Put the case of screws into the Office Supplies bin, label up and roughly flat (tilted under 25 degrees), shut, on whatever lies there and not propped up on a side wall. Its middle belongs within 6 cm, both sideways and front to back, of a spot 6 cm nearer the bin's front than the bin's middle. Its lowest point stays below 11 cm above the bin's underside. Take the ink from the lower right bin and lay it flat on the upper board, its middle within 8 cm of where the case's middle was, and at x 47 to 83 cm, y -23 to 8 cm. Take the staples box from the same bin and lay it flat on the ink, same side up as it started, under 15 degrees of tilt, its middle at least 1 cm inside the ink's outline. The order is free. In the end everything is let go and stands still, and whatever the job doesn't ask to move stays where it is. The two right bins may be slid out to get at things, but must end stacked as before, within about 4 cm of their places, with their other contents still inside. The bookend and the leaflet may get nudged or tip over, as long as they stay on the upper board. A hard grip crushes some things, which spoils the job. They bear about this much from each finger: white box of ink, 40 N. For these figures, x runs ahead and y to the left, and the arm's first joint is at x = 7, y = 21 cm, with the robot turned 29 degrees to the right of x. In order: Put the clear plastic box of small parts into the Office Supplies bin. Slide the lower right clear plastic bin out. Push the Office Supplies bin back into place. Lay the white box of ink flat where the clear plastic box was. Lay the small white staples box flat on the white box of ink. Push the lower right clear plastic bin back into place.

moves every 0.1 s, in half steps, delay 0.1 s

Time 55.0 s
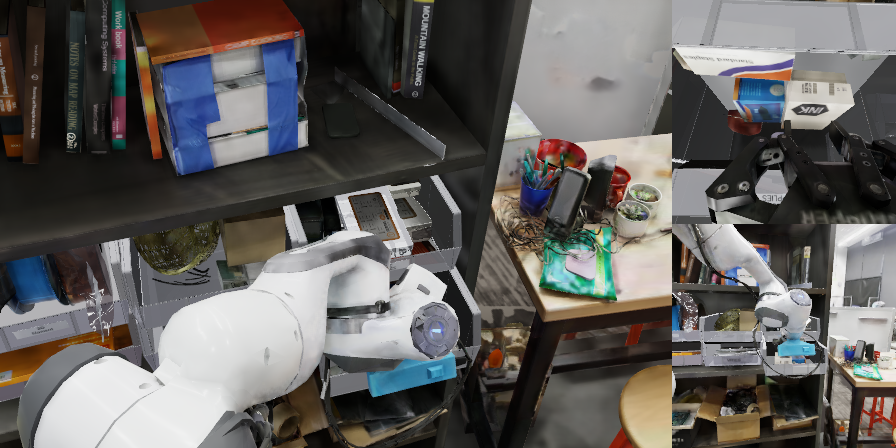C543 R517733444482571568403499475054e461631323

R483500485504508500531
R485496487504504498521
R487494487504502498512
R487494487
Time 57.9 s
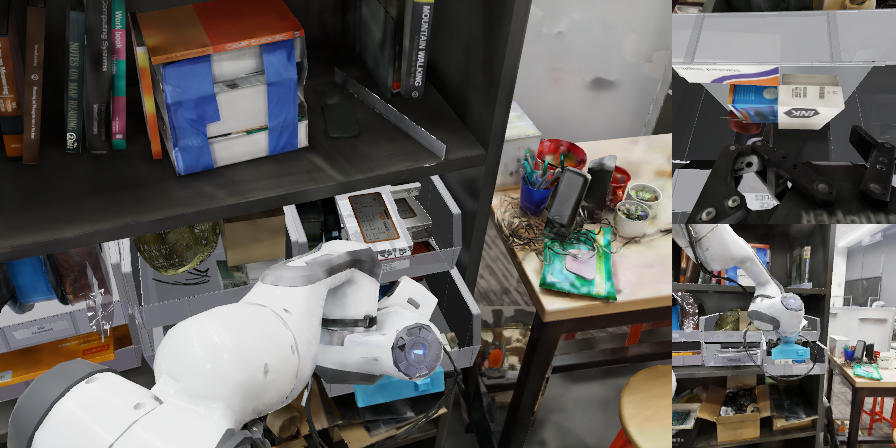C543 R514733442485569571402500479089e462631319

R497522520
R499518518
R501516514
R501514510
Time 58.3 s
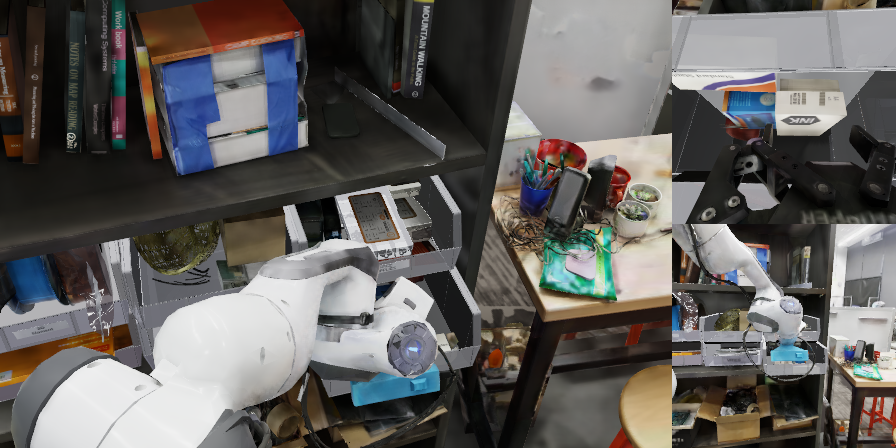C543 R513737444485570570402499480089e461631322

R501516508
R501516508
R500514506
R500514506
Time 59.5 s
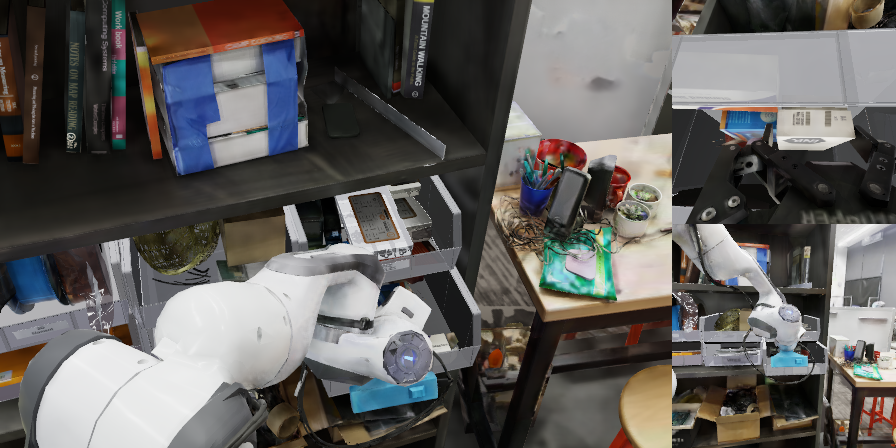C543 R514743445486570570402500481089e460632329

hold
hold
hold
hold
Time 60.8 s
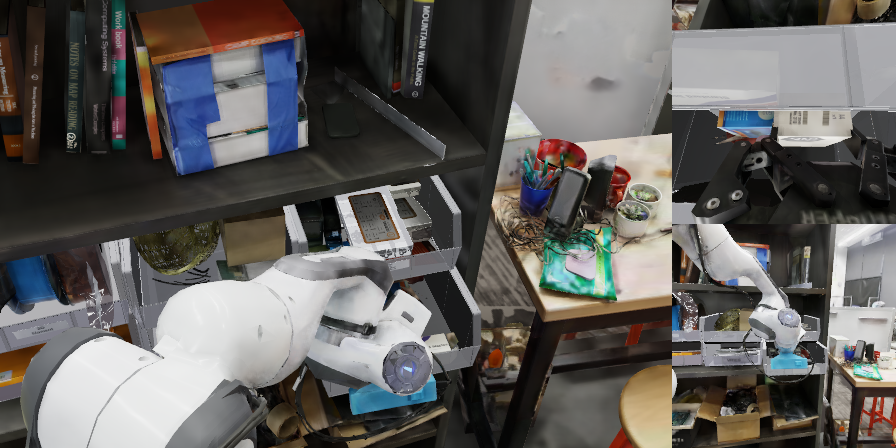C543 R514743446487566574402501482075e460632330

R497506492498500500460
R497506492
R497506492
R497506492
R497506492
R497488490490500499490
R497470490482500497490
R497452490476500496490
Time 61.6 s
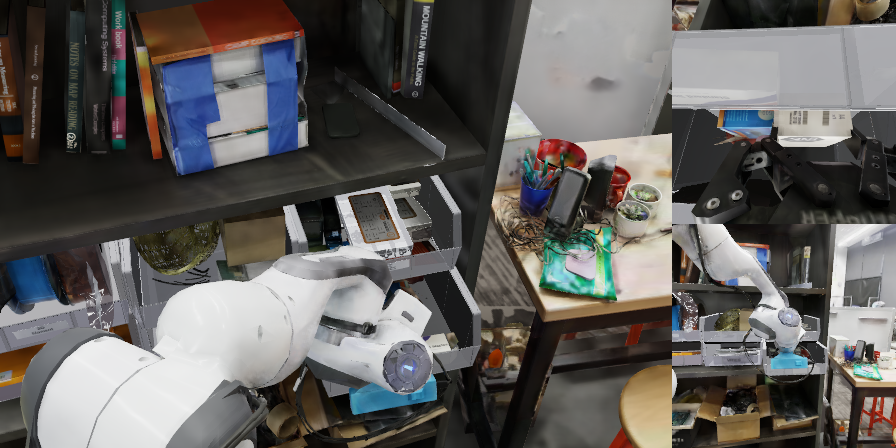C543 R514743445487568572402501481075e460632329

R496432496476502496490
R498418496476504496490
R503410492476506496490
R512416471474508494490
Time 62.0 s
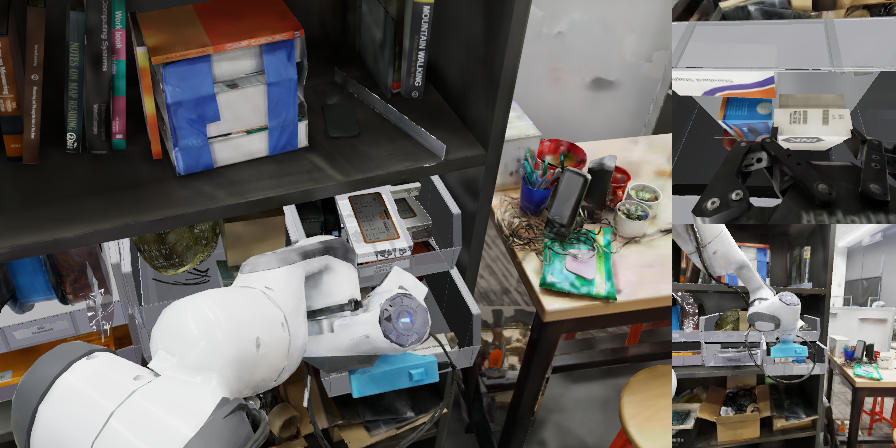C543 R513738443488579560402500479075e460631323

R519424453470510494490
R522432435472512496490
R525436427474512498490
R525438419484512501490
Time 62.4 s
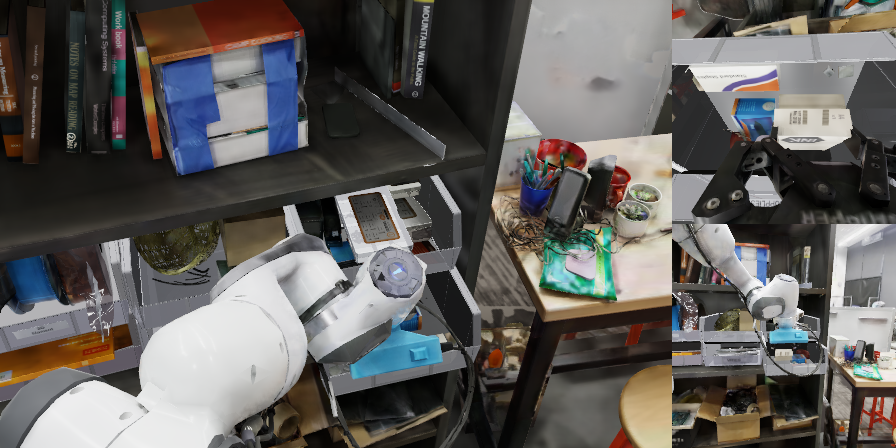C543 R515730437492588547402502481073e460631315

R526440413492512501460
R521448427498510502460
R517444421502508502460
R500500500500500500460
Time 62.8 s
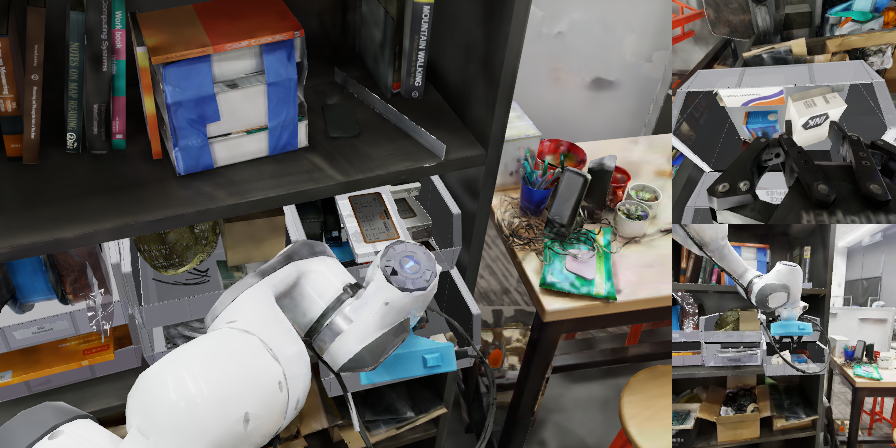C543 R519724425494590543401501484041e459631305

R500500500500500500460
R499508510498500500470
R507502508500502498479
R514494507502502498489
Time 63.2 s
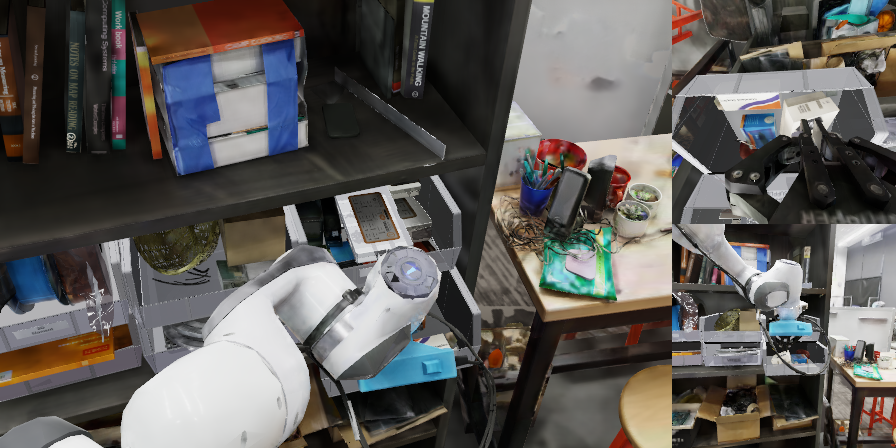C543 R518725424492590542401500483006e459631303

R514490507
R514490507
R514490507
R514490507
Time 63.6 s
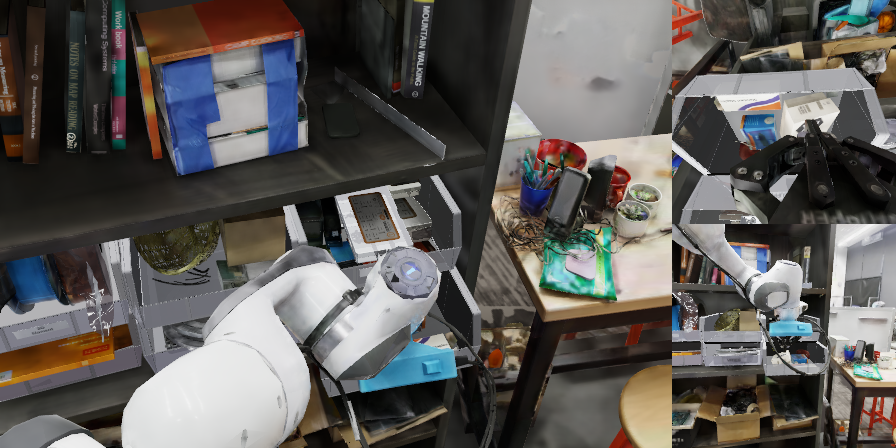C543 R518725424493590542402500483000e459631303

R510492507
R508494506
R504494504
R504496504
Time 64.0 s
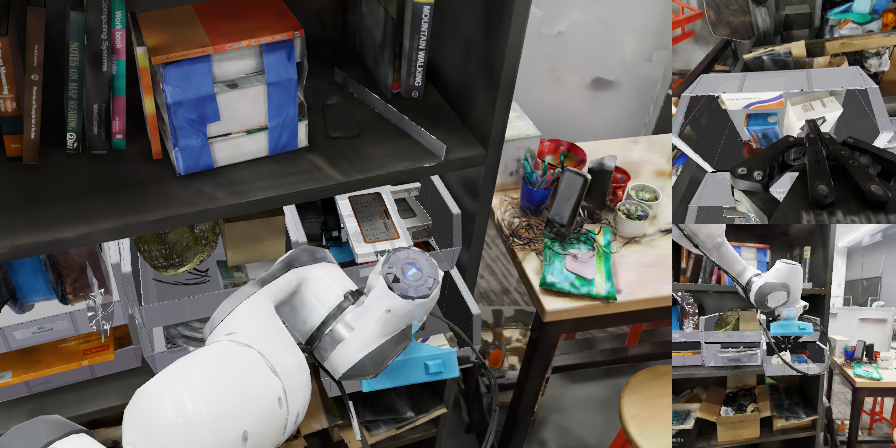C543 R519724424494590544401501484000e459631303

hold
hold
hold
hold
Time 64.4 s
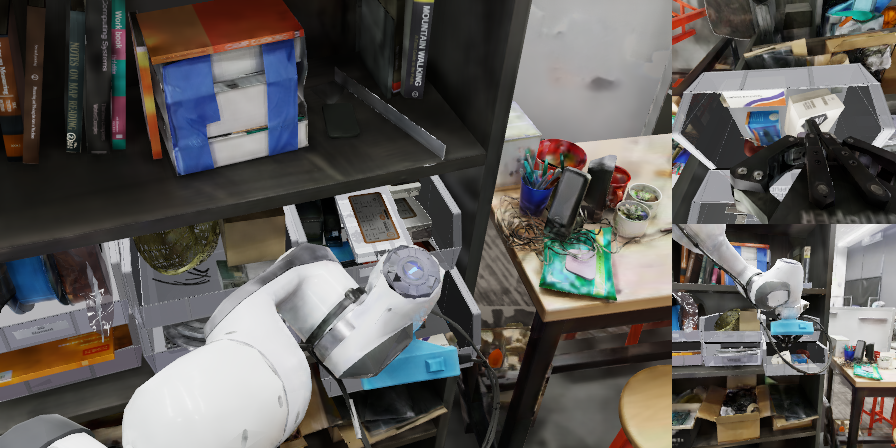C543 R519723425494590544401501484000e459631303

hold
hold
hold
hold
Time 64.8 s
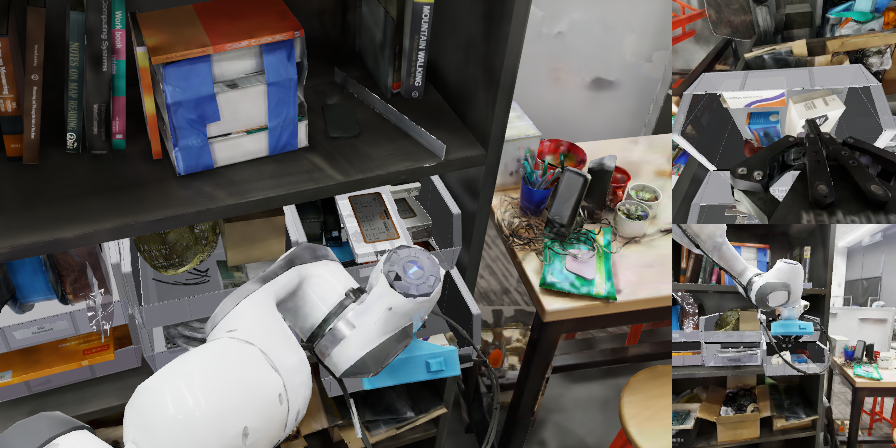C543 R520724425494590544401501484000e459631304

hold
R521504509496496502514
R547508521494492502509
R570518535492488499506
R583526547492488499500
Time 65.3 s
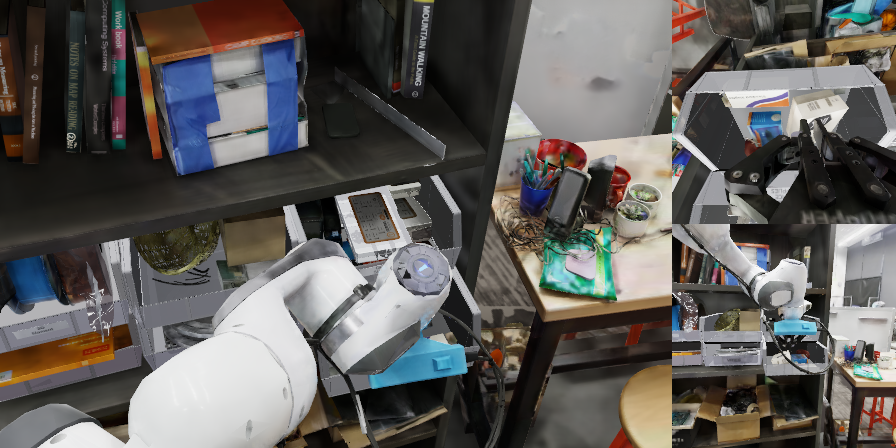C543 R522724426492590543402500482011e459631307

R565526542492490497500
R545542543492492497500
R528556540494494498500
R516568537
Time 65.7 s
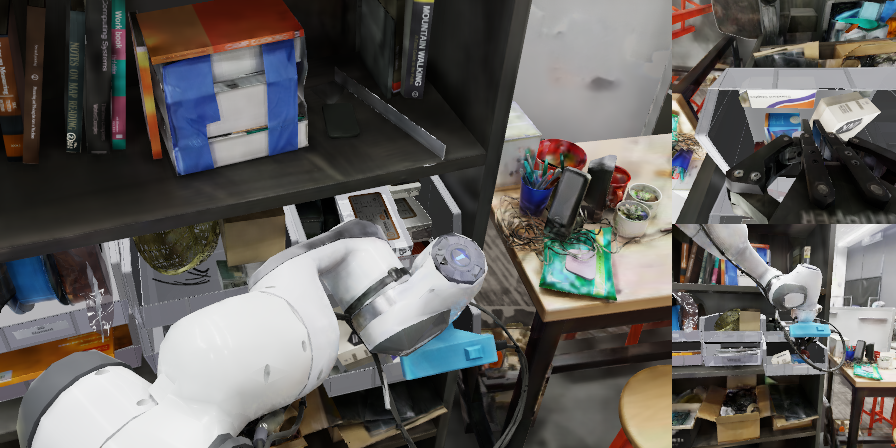C543 R532728431490591541403500477009e462631320

R512576533
R512566525
R513554521
R511540515
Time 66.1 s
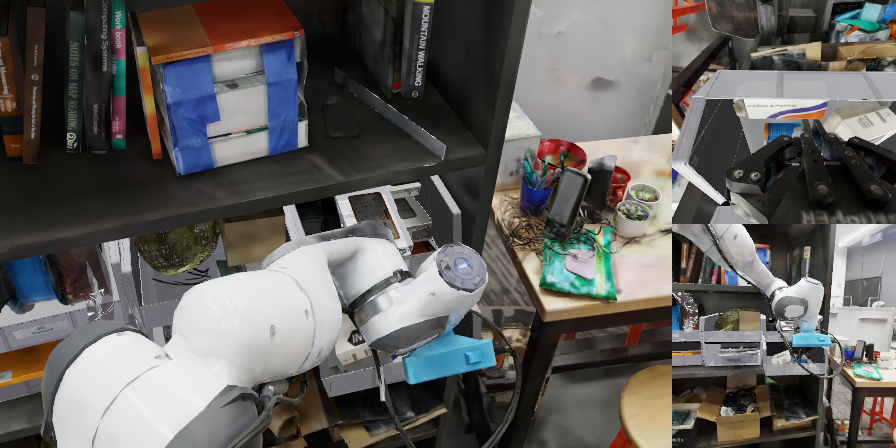C543 R532738435488591539403498475009e462633331

R509530511
R508526506
R506524504
R506524504
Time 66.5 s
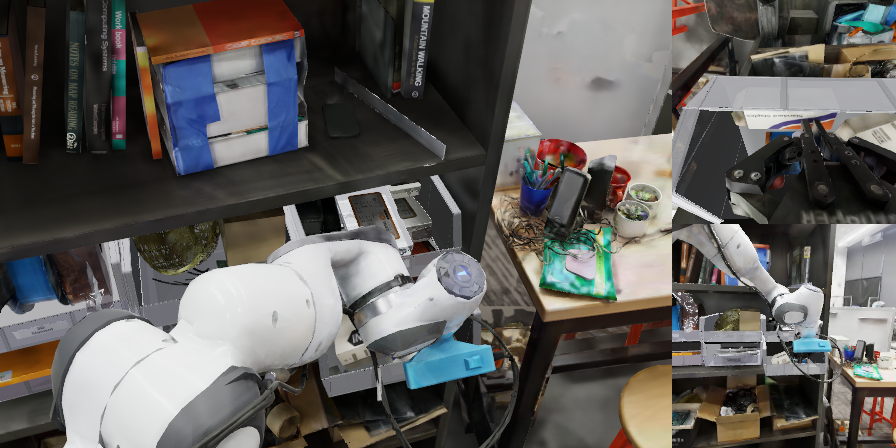C543 R533743436488591539403498475009e462635336

R506526502
R508524503
R510524501
R516522503
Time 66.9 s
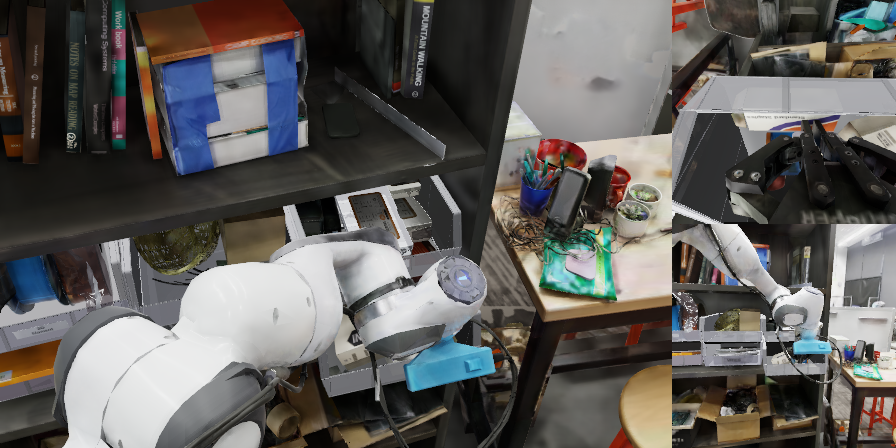C543 R533744437488591540403498475009e462635337

R524522504496504496500
R530520506496504496500
R536522504496502496500
R536522502
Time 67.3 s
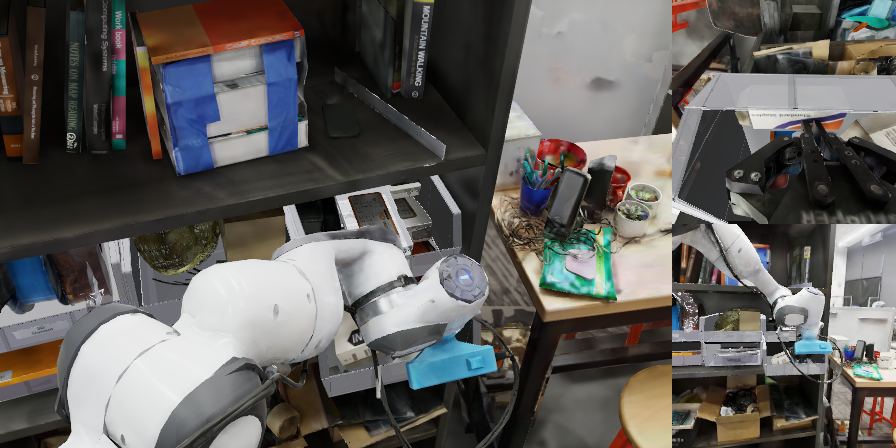C543 R535744438489591541403499475009e462636339

R534522500
R526522498494502500500
R520520495494502500500
R511508491
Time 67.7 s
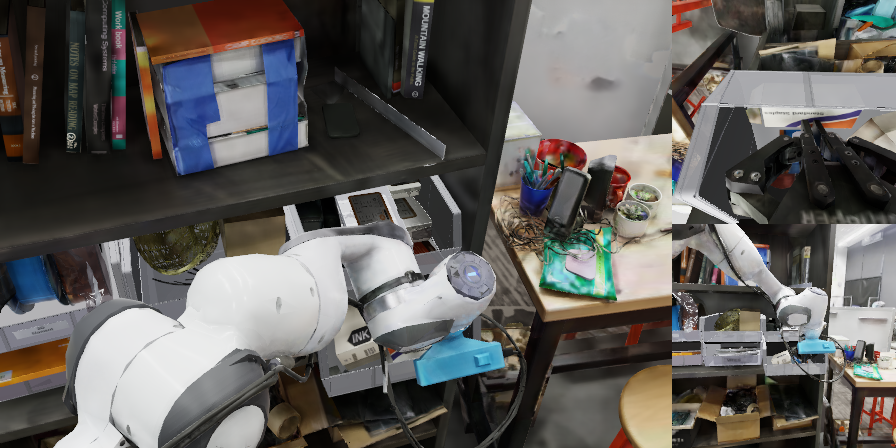C543 R538744440489591541403500475009e463637342

R503494486
R491472481496502500540
R481450479496504500540
R459418479502508502540
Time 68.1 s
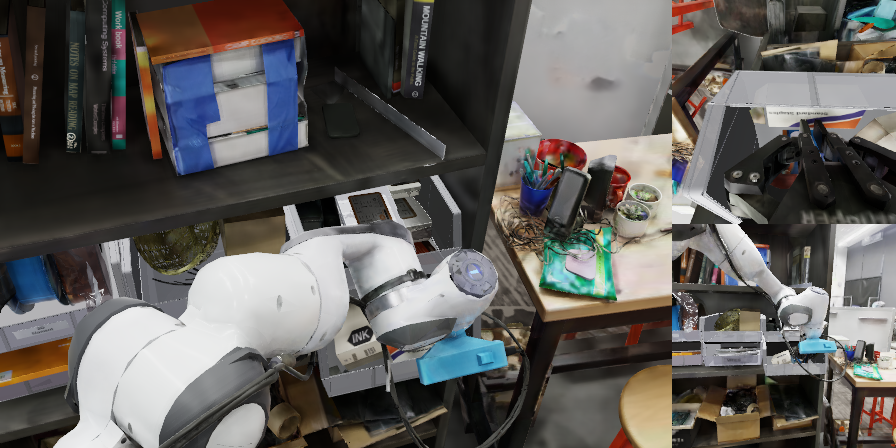C543 R539743439490591540403501475017e463636341

R437390482506512504540
R411412480508512505540
R399446476508512505540
R399480474508512505540
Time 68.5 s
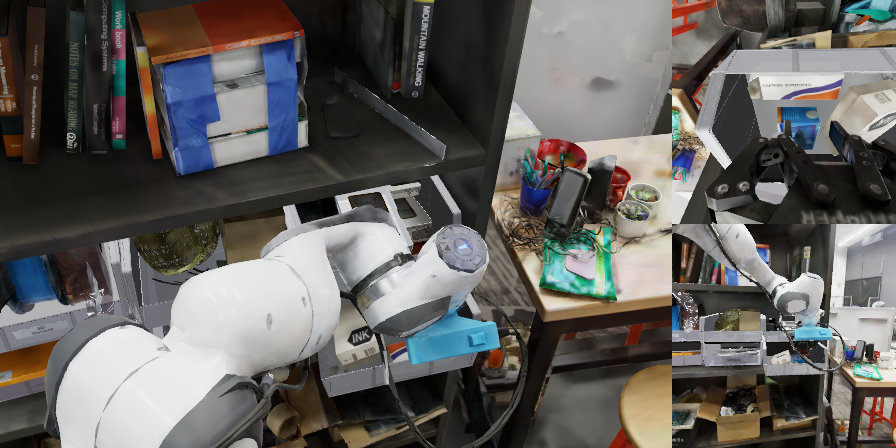C543 R532729440491590543402500480058e462633330

R411502476506510502530
R435506478504508500521
R447508481502506498512
R457506483502506498500
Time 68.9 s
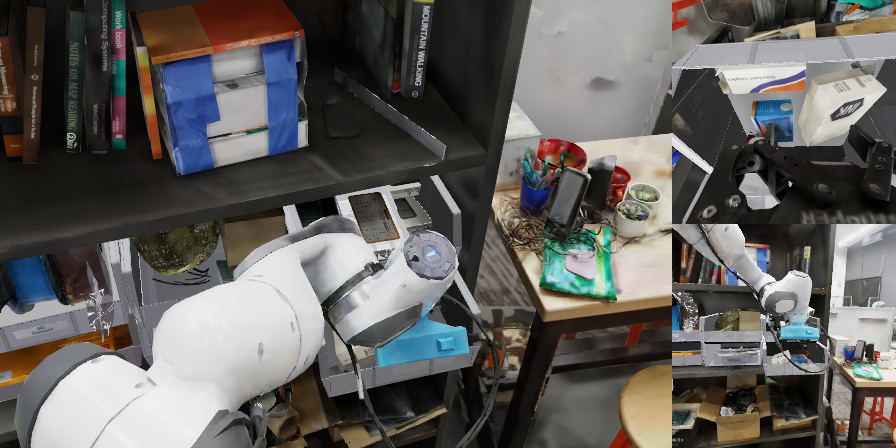C543 R523729439491589545402499482087e461631322

R459506485500506498500
R461506485500506498500
R465504488502506498500
R465504488502506498500
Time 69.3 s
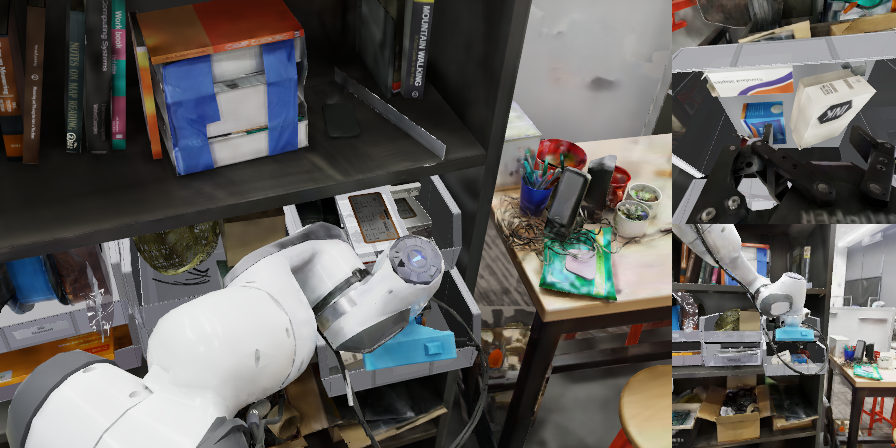C543 R520731439491589545401499484089e460631320

R467504486502506498500
R467502486502506498500
R473500486
R479498487
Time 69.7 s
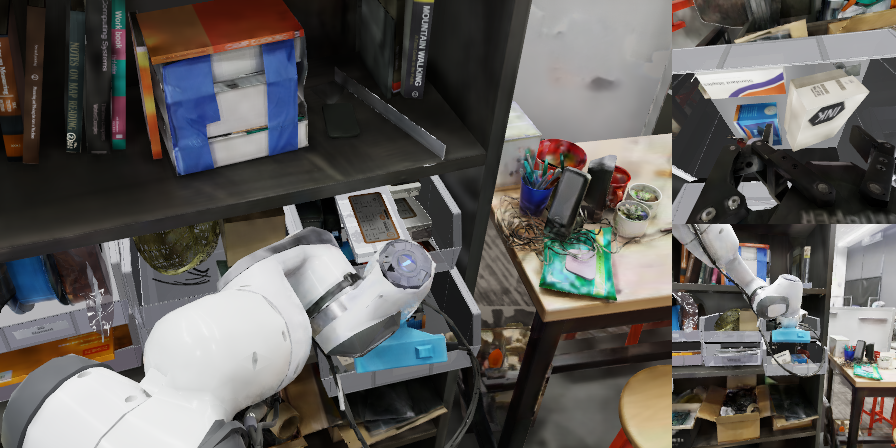C543 R517732439492589545401498485089e460631319

R483496487
R485496487
R485496489
R485496489
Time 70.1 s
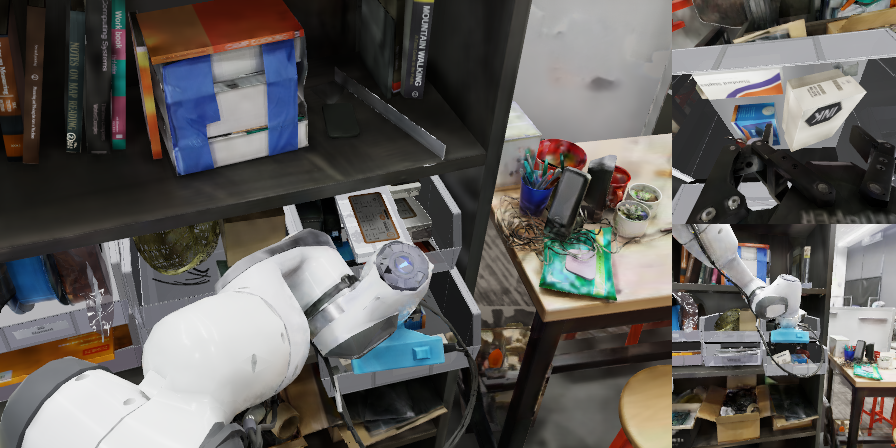C543 R516732438492589546401499485089e460631318

R485496489
R489496491
R494498494
hold
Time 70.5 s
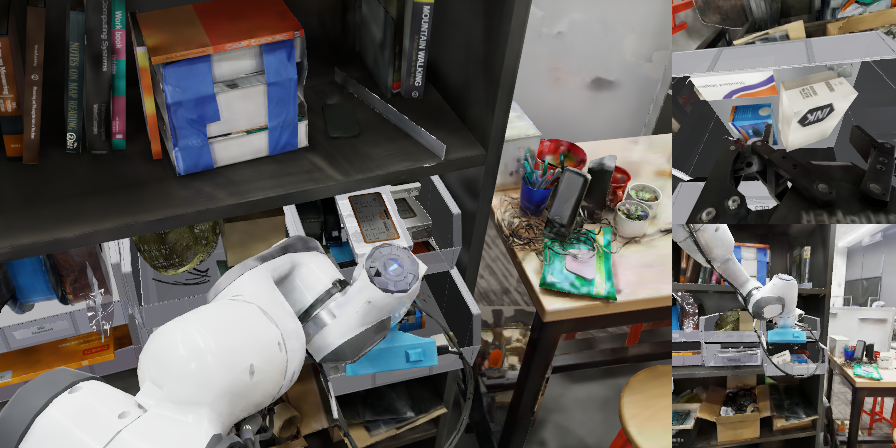C543 R514732437493588546401500486089e460631316

hold
R506502502
R506502502
R506502502
R506502502
R506502502
R506502502
R506502502
R506502502
R506502504
R506502504
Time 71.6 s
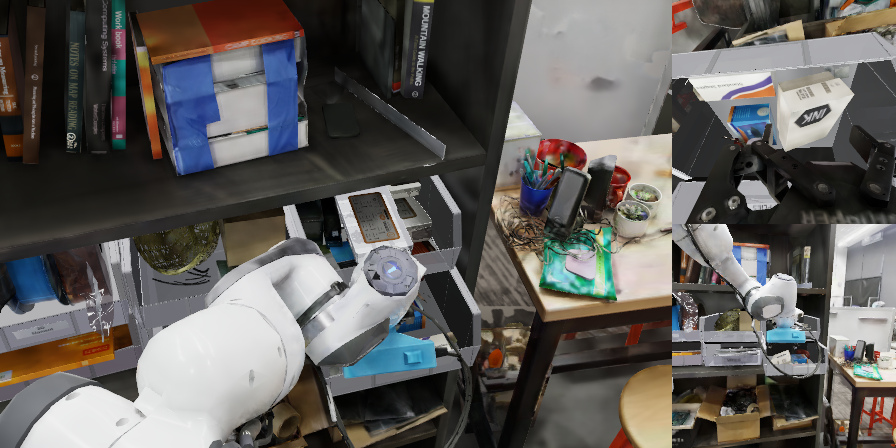C543 R514732437493588546401499487089e460631315

R506500504
R504500502
hold
hold
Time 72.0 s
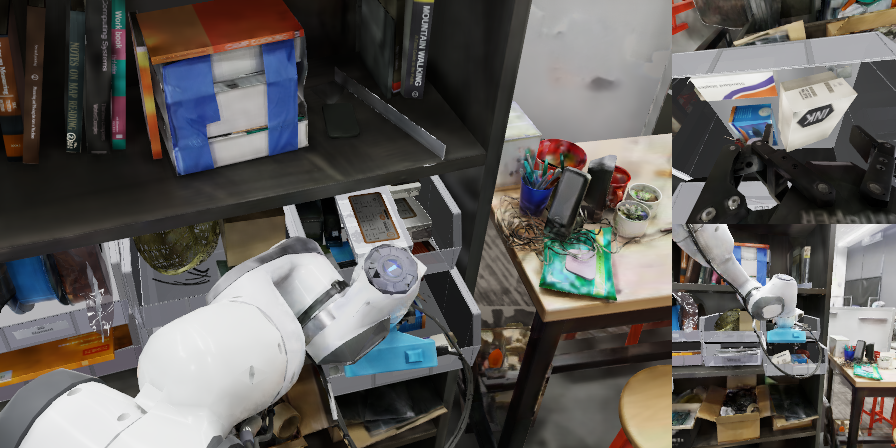C543 R514732437494589546401500487089e460631316

hold
hold
hold
R514478495496494500460
R529458492494490500460
